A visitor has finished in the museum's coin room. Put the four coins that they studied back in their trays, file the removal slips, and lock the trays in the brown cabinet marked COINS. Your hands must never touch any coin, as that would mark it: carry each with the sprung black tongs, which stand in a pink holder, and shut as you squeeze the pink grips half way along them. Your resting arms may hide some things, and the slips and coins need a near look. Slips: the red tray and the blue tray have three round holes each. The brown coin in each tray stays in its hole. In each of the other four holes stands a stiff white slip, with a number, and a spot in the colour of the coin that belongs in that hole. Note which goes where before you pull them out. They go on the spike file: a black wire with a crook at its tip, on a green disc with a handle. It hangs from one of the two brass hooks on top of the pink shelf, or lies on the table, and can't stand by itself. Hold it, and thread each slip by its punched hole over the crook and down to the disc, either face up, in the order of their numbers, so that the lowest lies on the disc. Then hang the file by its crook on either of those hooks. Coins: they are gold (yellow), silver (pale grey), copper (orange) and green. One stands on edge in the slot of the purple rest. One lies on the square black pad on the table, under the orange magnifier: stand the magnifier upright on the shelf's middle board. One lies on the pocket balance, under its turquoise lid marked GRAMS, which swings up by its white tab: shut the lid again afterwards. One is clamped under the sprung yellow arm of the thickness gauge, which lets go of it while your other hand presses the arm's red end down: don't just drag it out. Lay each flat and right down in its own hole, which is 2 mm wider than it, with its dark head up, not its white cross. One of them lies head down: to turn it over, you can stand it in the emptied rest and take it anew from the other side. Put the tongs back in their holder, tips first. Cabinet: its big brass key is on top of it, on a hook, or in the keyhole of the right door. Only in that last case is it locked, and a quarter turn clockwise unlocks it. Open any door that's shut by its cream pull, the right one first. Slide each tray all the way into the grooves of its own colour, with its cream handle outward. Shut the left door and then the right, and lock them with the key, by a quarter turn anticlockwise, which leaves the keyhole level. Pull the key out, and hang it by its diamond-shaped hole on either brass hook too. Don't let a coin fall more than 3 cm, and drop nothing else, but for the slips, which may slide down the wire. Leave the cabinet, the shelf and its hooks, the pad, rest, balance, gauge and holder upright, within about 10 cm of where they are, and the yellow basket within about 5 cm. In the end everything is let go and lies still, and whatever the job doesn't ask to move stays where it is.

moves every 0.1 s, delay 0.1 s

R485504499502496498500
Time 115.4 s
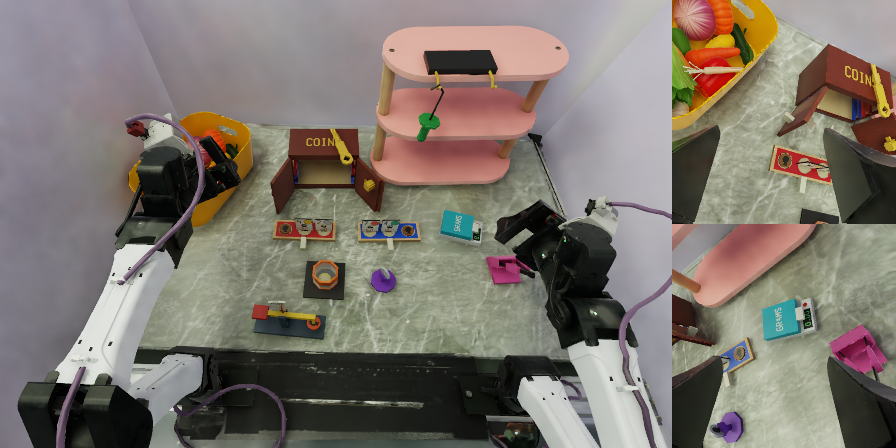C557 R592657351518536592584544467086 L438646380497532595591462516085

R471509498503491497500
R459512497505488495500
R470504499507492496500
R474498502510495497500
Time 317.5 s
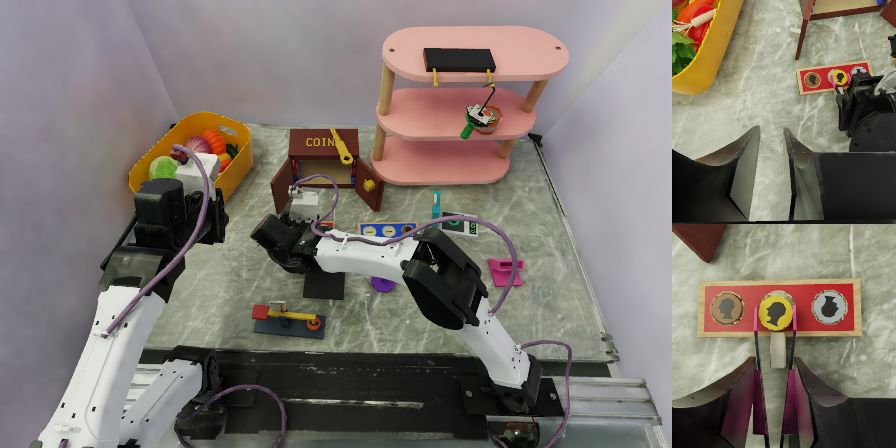C557 R481699372500558582600502498030 L444655358516550585599498483018

R501506510507503497500
R502503509507503497500
R503501510507503497500
R503501510507503497500
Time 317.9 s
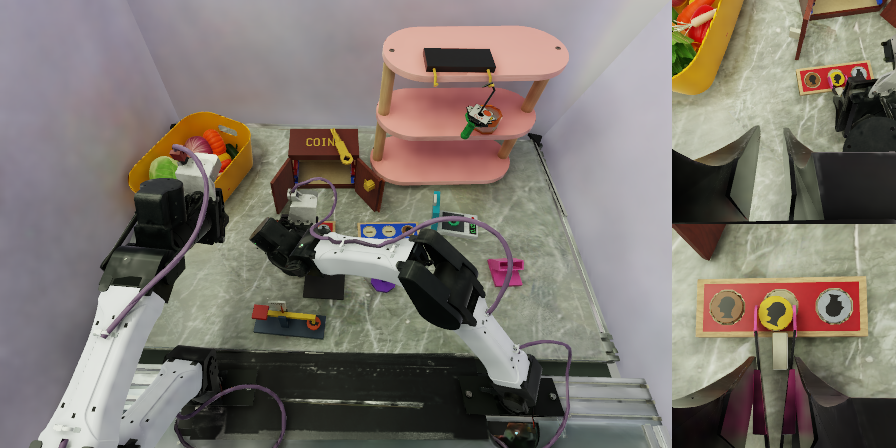C557 R480701372500557582600502499030 L444655358516550585599498483018

R504501509506503497500
R504502508505503497500
R503501506504502498500
R502498504503502499500
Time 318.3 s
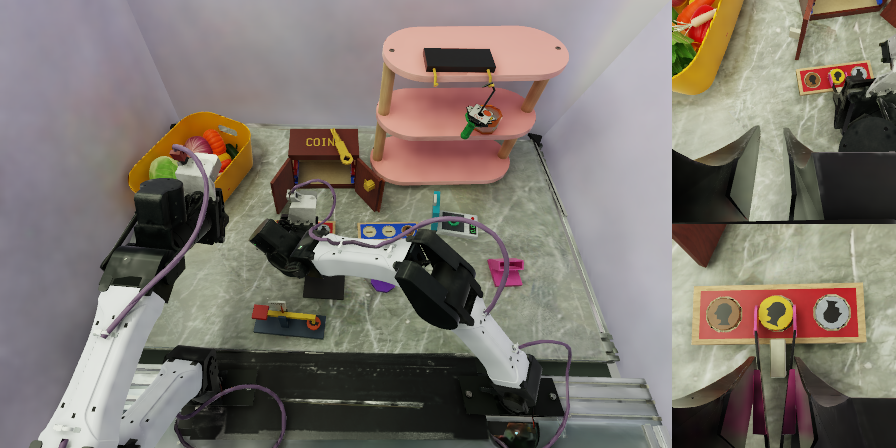C557 R481702373503554584600500497030 L444655358516550585599498483018

R500496502
R500497501
hold
hold
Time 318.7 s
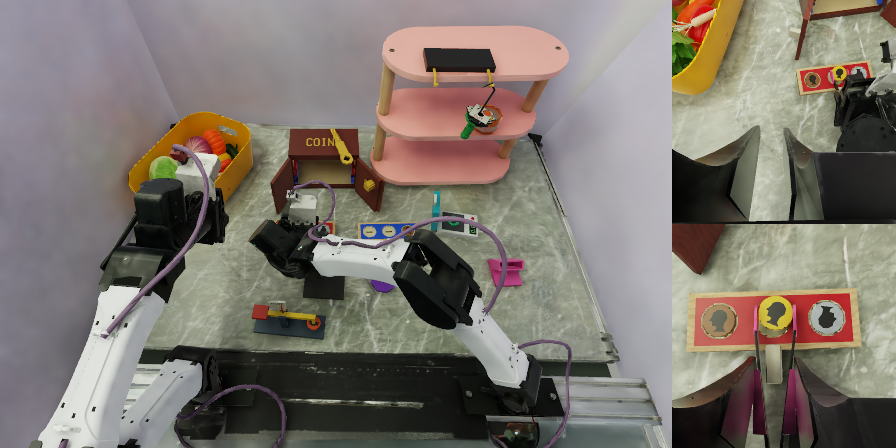C557 R482701374504552585600499496030 L444655358516550585599498483018

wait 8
R498501499
R498502498
R498504498
R497505497499501501500
R498505498
R498505499
R500503499
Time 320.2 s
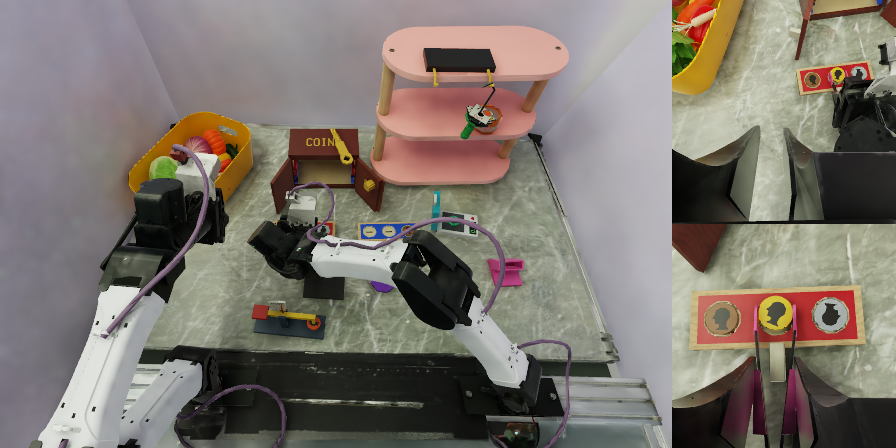C557 R481702374504552585600500495030 L444655358516550585599498483018

hold
hold
hold
R500502499
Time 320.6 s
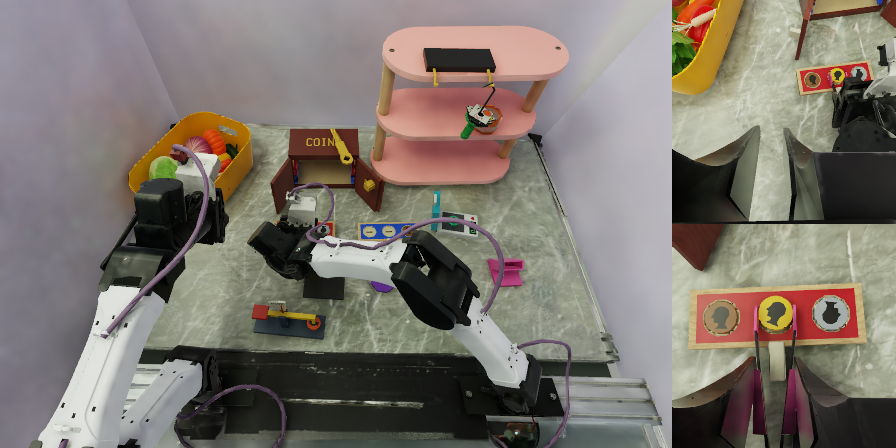C557 R481702374504552585600500495030 L444655358516550585599498483018

R500503499
R500504499
R500503499
hold
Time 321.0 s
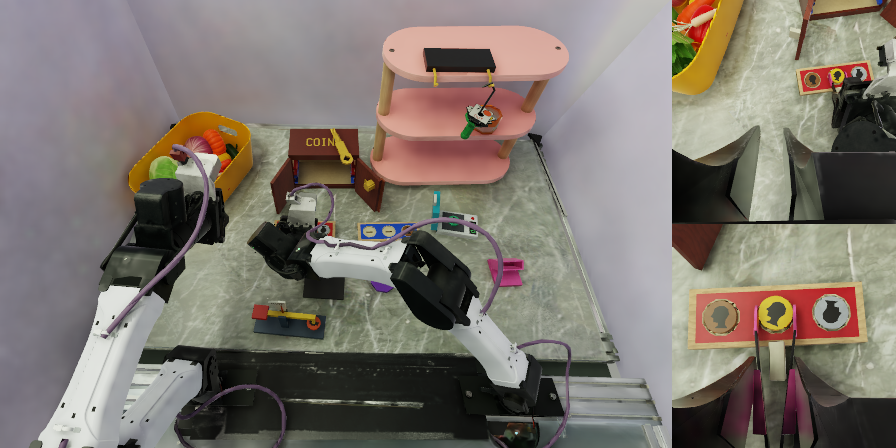C557 R481703373505552585600500495030 L444655358516550585599498483018

hold
hold
R500500500500499500505
R500500500500499500505
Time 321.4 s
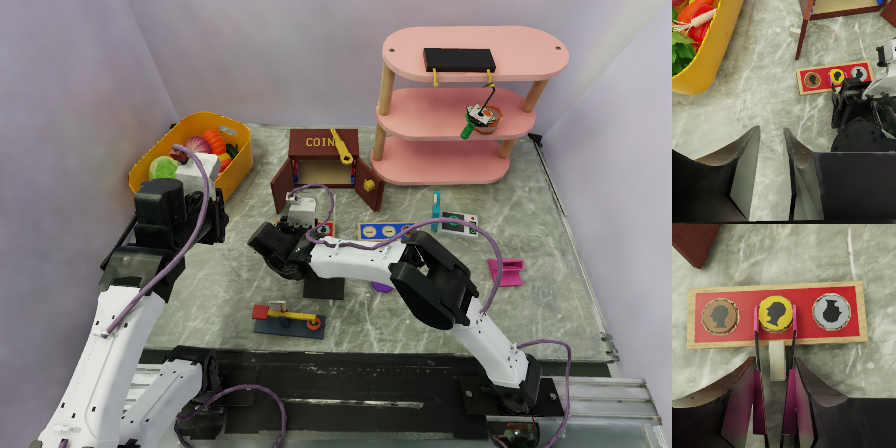C557 R481703373505552585600500495031 L444655358516550585599498483018

hold
hold
hold
hold
